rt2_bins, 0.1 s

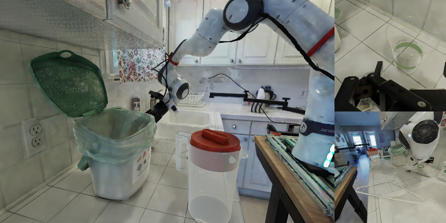R 714 -150 105, 64 51 -58, 62 -78 -1, 89. Camera 390 622 370, 22 -95 -22, -97 -23 1

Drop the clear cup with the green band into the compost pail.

0 134 132 124 128 128 128 1
